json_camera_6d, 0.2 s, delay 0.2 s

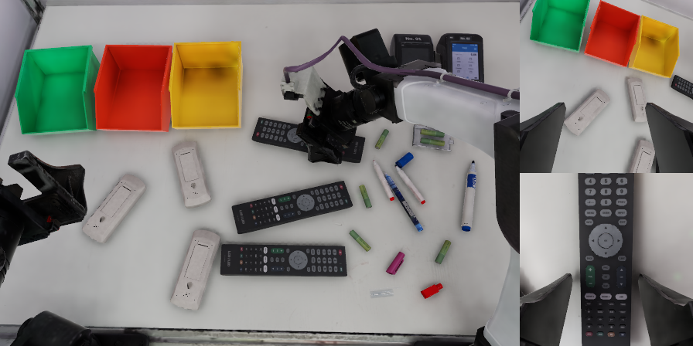R 107 -63 773, -58 19 79, 27 -87 41, 71. L -272 10 514, -8 -71 70, 95 -27 -17, 86. Camera 703, -4 -42 -91
{"right": {"position": [0.107, -0.063, 0.773], "rotation": [-0.766, -0.453, -0.456, 0.269, -0.870, 0.414], "gripper": 0.071}, "left": {"position": [-0.272, 0.010, 0.514], "rotation": [-0.311, -0.646, -0.697, 0.947, -0.273, -0.170], "gripper": 0.086}}

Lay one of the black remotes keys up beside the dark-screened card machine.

{"right": {"position": [0.106, -0.064, 0.773], "rotation": [-0.769, -0.449, -0.455, 0.270, -0.873, 0.406], "gripper": 0.070}, "left": {"position": [-0.272, 0.010, 0.514], "rotation": [-0.311, -0.646, -0.697, 0.947, -0.273, -0.170], "gripper": 0.086}}
